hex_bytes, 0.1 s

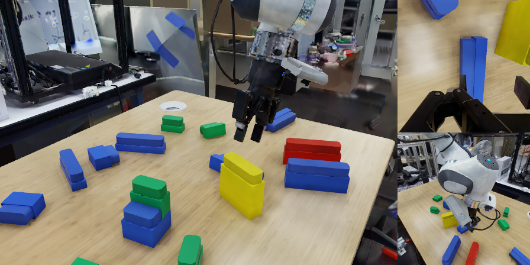R 106 333 663, -25 93 -26, -64 -36 -67, 62. Camera 432, 0 44 90, 100 0 0

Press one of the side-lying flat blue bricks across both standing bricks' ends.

8007F38288047F980158F
